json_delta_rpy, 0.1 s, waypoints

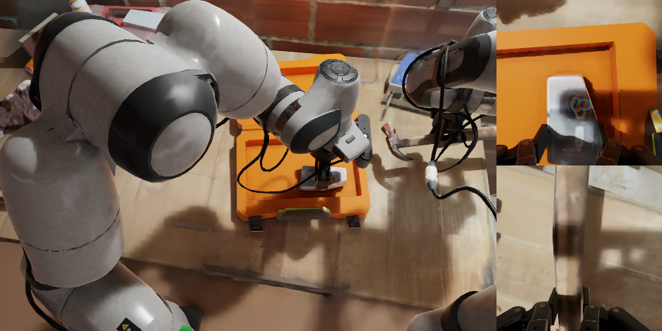R 506 -308 96, 0 0 -100, -97 -24 0, 30. L 406 -40 46, -2 1 -100, -100 -5 2, 59. Camera -107 -6 915, 51 14 -85, 15 -99 -8

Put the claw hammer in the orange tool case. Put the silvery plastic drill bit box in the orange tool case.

{"right": {"position": {"x": 0.2, "y": -0.1, "z": -0.4}, "rotation": {"roll": 0.3, "pitch": 0.0, "yaw": 0.0}, "grip": 0.00}, "left": {"position": {"x": 5.5, "y": -1.6, "z": -13.6}, "rotation": {"roll": -0.9, "pitch": -1.1, "yaw": 0.8}, "grip": 0.21}}
